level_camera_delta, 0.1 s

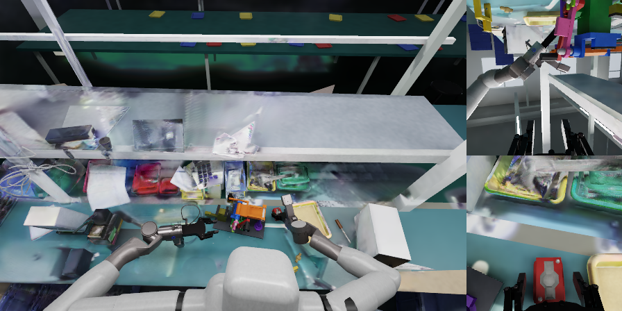R 267 1139 526, -15 71 69, 98 0 21, 64. L -73 920 357, 96 20 20, -21 0 98, 37. Camera 1192, 1 77 63, 100 -1 0

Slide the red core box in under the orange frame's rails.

R497516515500500500501 L500500500500500500501
